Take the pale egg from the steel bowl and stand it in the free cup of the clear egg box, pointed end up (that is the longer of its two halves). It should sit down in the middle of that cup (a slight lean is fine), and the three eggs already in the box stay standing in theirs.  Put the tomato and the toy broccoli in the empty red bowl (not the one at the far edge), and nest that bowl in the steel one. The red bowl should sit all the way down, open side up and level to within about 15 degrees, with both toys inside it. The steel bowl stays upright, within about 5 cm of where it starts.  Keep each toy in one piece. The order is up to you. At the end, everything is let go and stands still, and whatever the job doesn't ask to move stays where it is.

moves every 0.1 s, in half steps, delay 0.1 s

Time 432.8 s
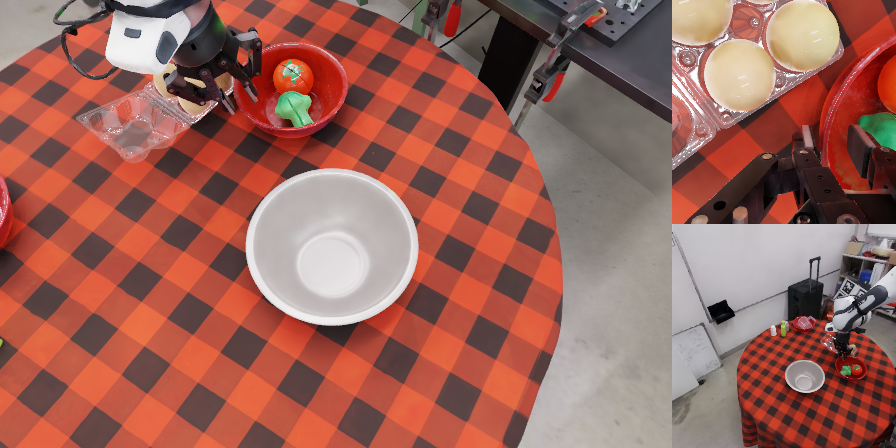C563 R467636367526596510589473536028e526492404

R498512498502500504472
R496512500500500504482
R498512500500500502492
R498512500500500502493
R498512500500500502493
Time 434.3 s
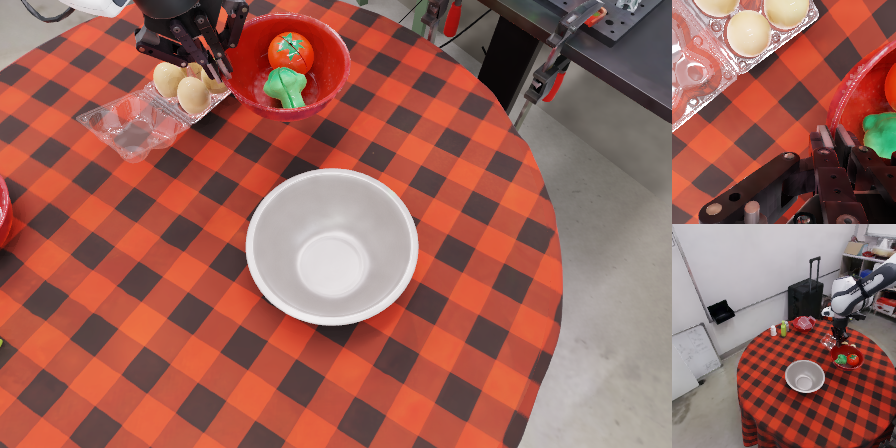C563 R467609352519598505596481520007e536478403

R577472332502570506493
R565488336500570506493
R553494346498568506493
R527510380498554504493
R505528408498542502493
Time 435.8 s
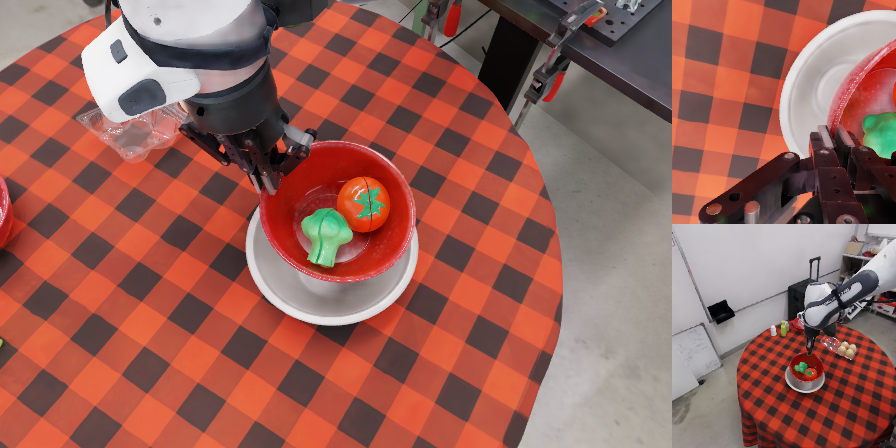C563 R481610316512599495594487470007e543479389

hold
hold
hold
hold
hold
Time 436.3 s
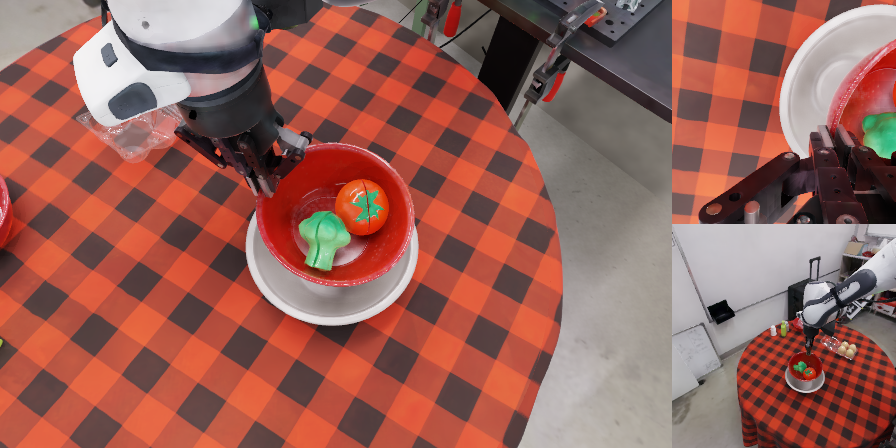C563 R481610316514599496594486469007e542480389

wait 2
R500522500
R500546502
R498574502
R494594498496500502493
R488594496494500504493
R486586494494500504493
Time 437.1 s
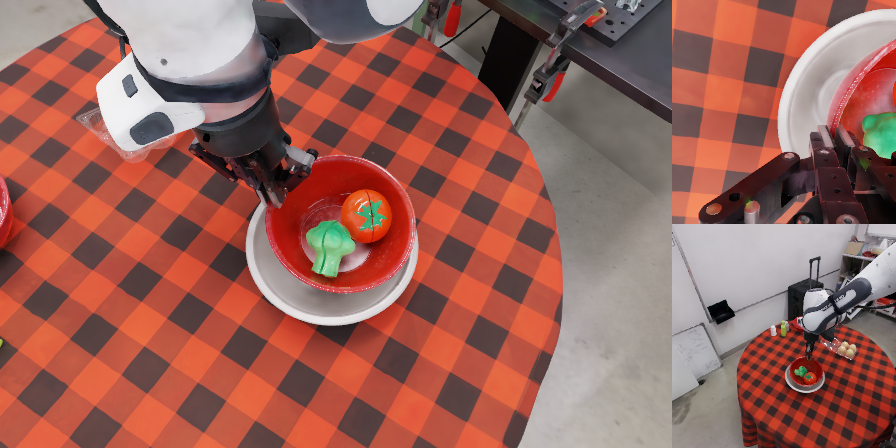C563 R483621317515599497593484468007e540485387

R486568494496498504493
R486550492496496504493
R486530492496496504493
R488516492496496504493
R490512494496496504493
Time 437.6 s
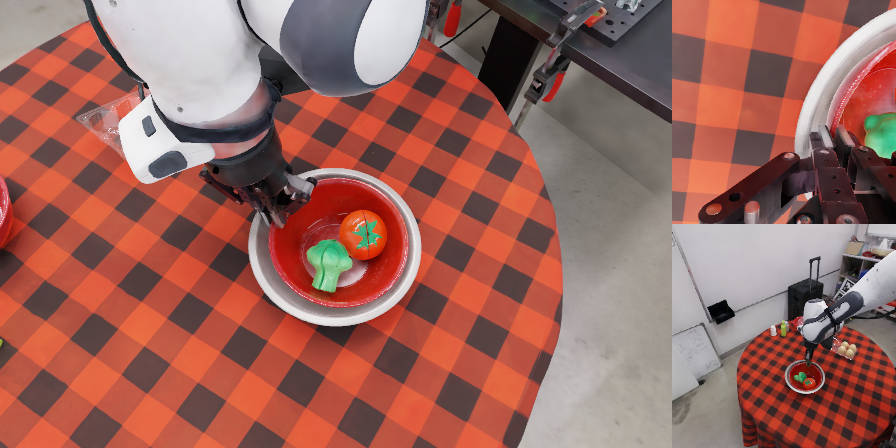C563 R482629317516599496593484467007e537491385

R492510496496496504493
R494510496496496504493
R494508496496496504493
R494506498496496504493
R496506500
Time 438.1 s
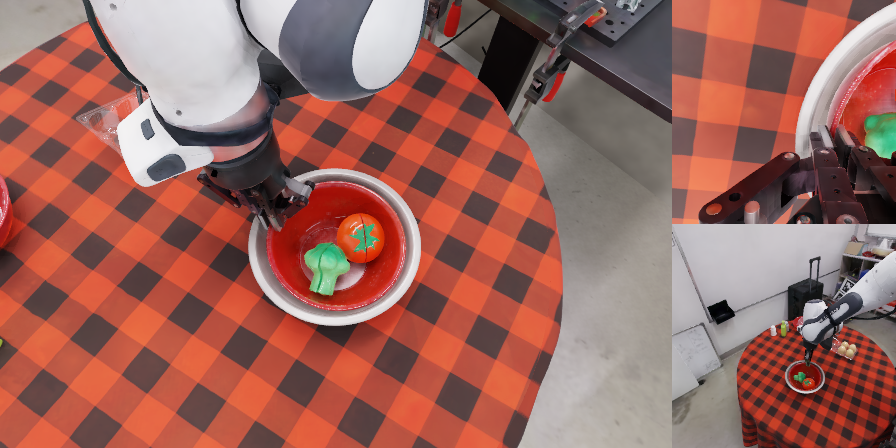C563 R481630316515599495594485468007e537492385

R498506502
R500506504
R502506506
R502506506
R502506506
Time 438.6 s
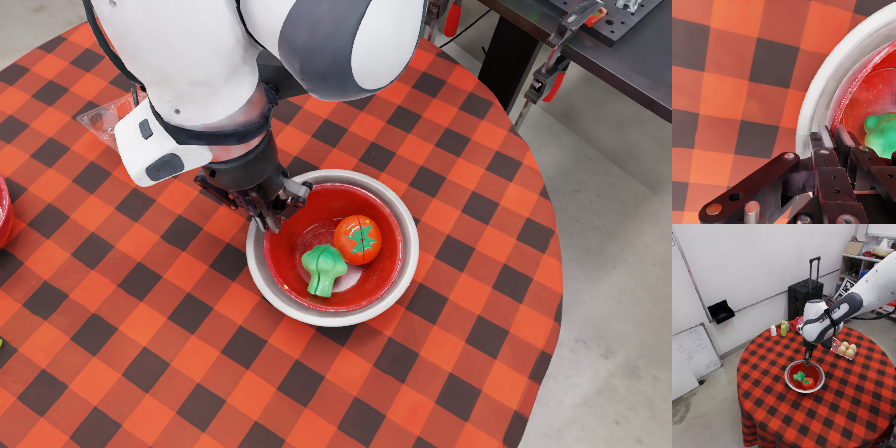C563 R481630316514599494594485469007e537492385

R502506506
R504506506
R502504506502500500514
R502504506502500500507
R502504506502500500507
R504502506
R504490506
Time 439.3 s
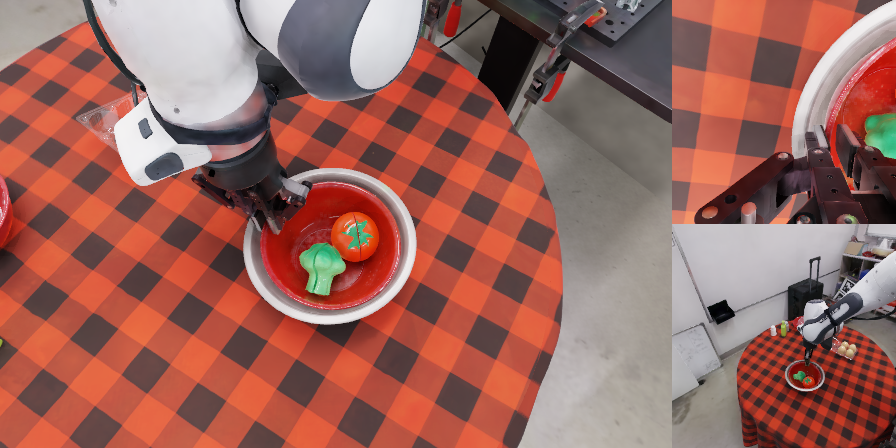C563 R480630316514599494594485469014e537492385

R502478506
R500454508
R496432508
R496434510
R500442512
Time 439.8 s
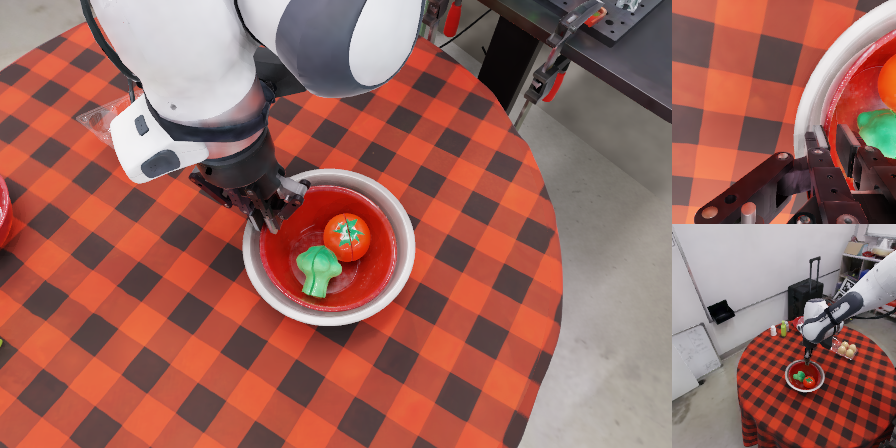C563 R479627315513599493594486469014e537491386

R508454514
R512464512
R512468512
R510472510
R506478506
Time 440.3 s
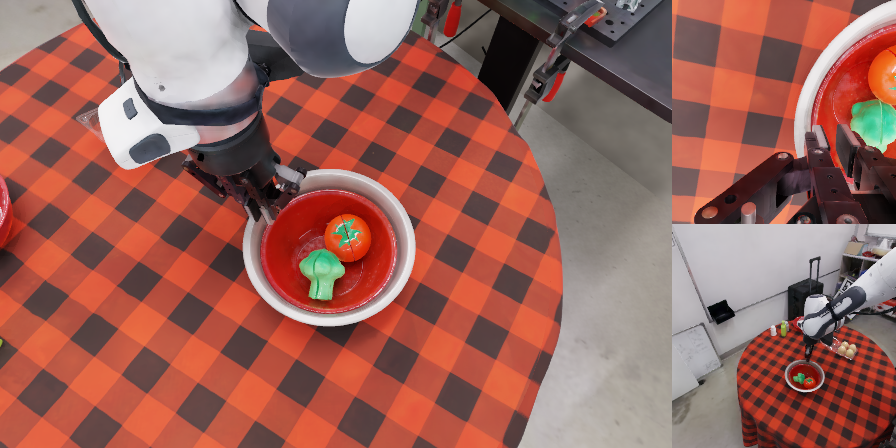C563 R479623316514599494594485469014e538488387

R504488504
hold
hold
R498506498
R496504498
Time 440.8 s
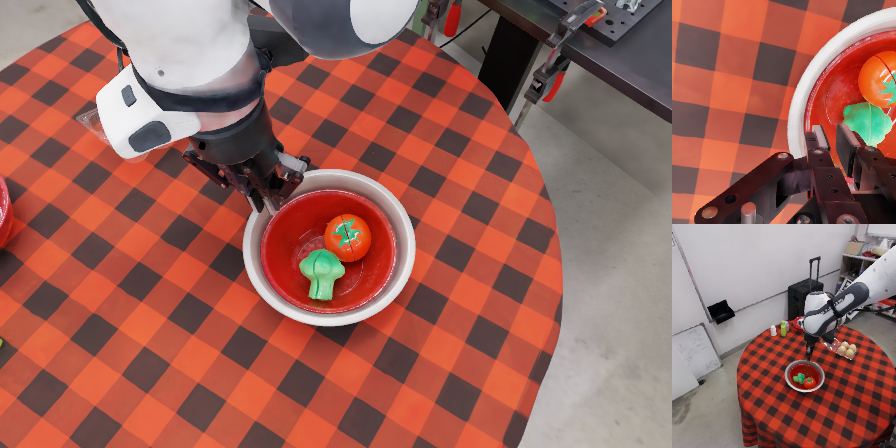C563 R480621317514599495594485470014e539486387

R496504496
R496504496
R496504496
R496504496
R496504496
R496504496
R492480496
R490458498
R500416494500500500527
R512380494500500500527
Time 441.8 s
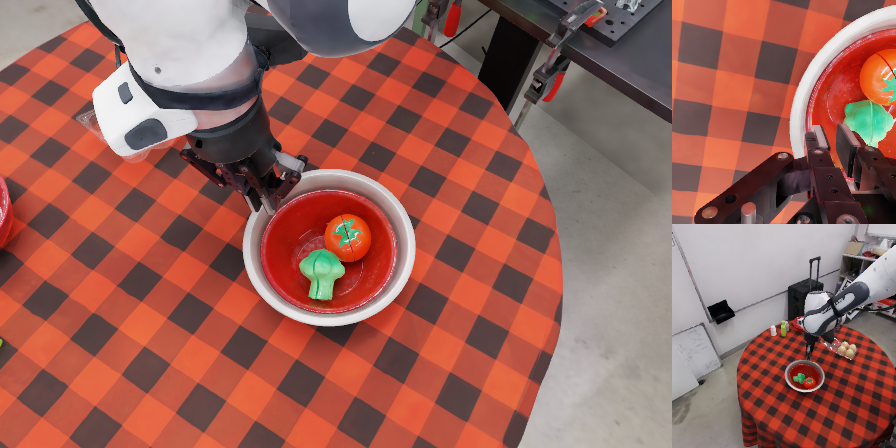C563 R479619317514599495594485469016e540484388

R530352492500500500540
R544342494500500498540
R550362502502498498540
R550388508502498498540
R540432512502500498535
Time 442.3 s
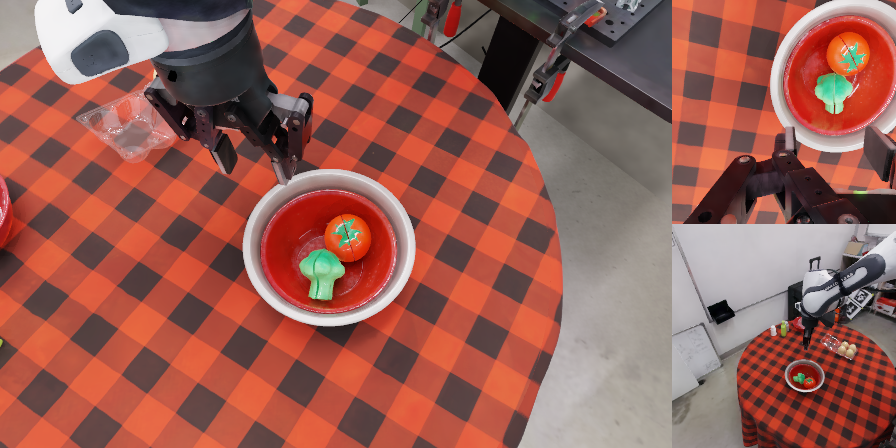C563 R482594313513599494594486470063e546474392

R530468512502500498526
R522490512502500498517
R518498510502500498507
R516496508
R514494504
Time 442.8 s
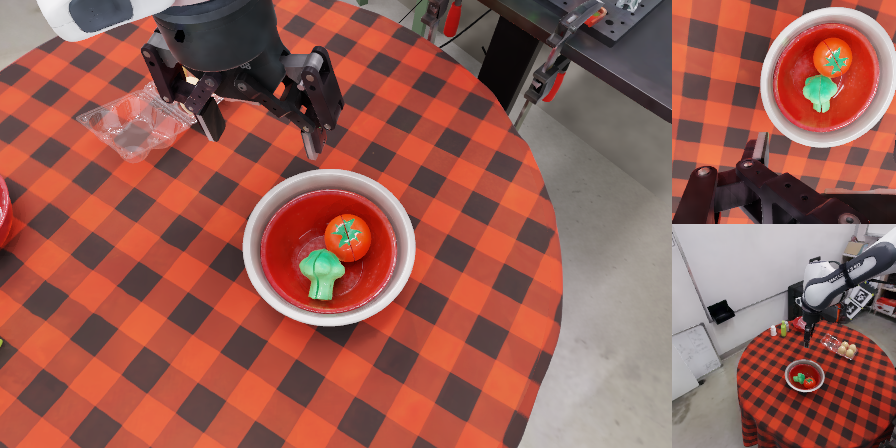C563 R484590314514599495594485469088e549469394

R512492504
R510492502
R506492502
R502496502
hold
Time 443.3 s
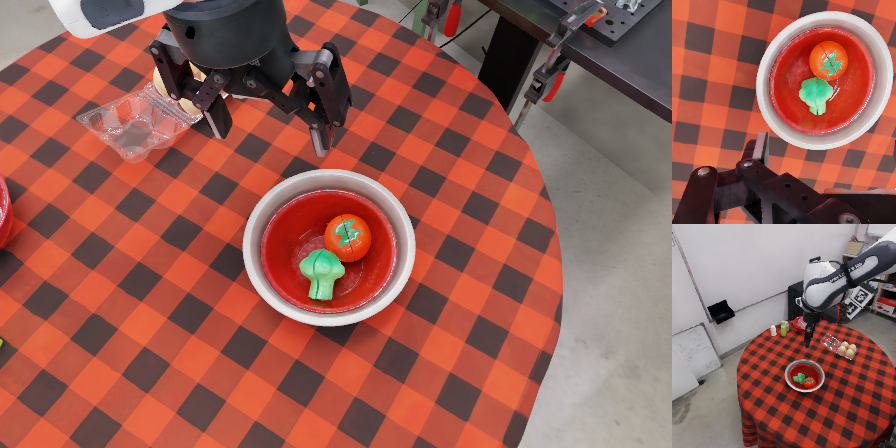C563 R486589314513599495594486470088e550469394

hold
hold
hold
hold
hold
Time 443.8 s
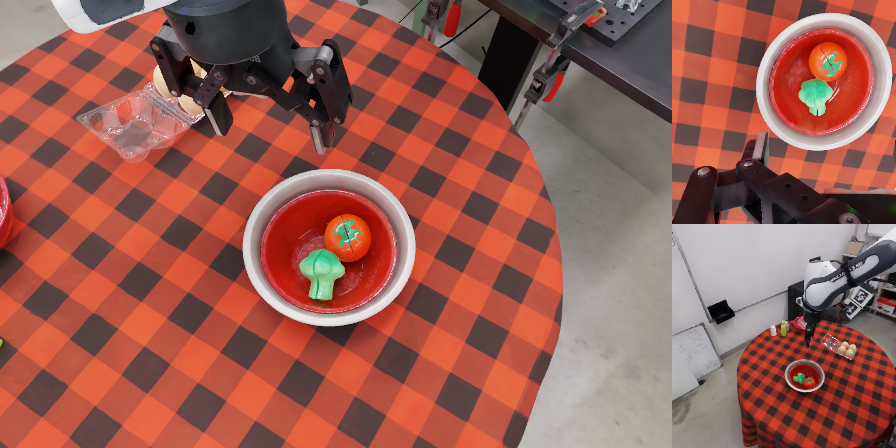C563 R486589315514599495594485469088e550468394

hold
hold
hold
hold
hold
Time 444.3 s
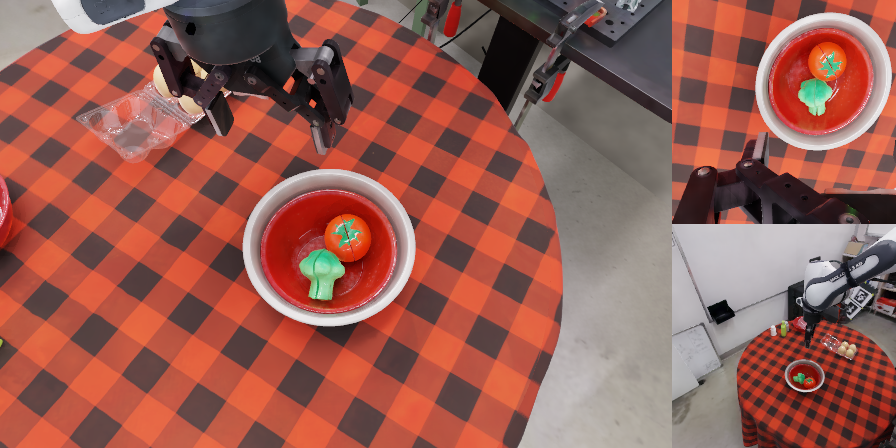C563 R486589315514599495594485469088e550468394

hold
hold
hold
hold
hold
